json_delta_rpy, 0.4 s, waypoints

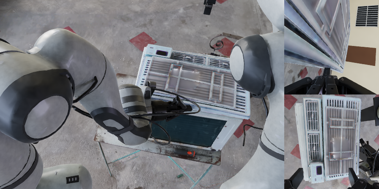R 595 -193 622, -25 8 -97, -95 20 26, 88. L 344 -145 365, 27 -91 -32, 14 -29 95, 0. Camera -114 30 1152, 55 0 -83, 0 -100 0

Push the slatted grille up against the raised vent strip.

{"left": {"position": {"x": 2.9, "y": 0.4, "z": -1.0}, "rotation": {"roll": 0.2, "pitch": 0.0, "yaw": 0.2}}}
